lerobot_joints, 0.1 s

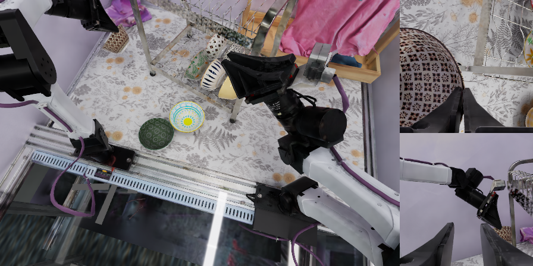R joints 41 53 22 69 -21 26, 169 -47 386, 30 76 58, 95 -28 -13, 24. L joints 27 94 79 -42 47 9, 379 372 202, 66 -47 -59, -14 -85 51, 2. Camera -135 -64 705, 39 11 -91, 26 -96 0
{"right_j1.pos": 41.2, "right_j2.pos": 52.9, "right_j3.pos": 22.3, "right_j4.pos": 69.0, "right_j5.pos": -21.0, "right_j6.pos": 26.5, "right_grip.pos": 27, "left_j1.pos": 27.3, "left_j2.pos": 94.3, "left_j3.pos": 78.6, "left_j4.pos": -42.3, "left_j5.pos": 46.9, "left_j6.pos": 9.0, "left_grip.pos": 3}

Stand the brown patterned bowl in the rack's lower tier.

{"right_j1.pos": 41.2, "right_j2.pos": 52.9, "right_j3.pos": 22.3, "right_j4.pos": 69.0, "right_j5.pos": -21.0, "right_j6.pos": 26.5, "right_grip.pos": 26, "left_j1.pos": 25.3, "left_j2.pos": 103.0, "left_j3.pos": 85.8, "left_j4.pos": -34.1, "left_j5.pos": 59.1, "left_j6.pos": -4.1, "left_grip.pos": 0}
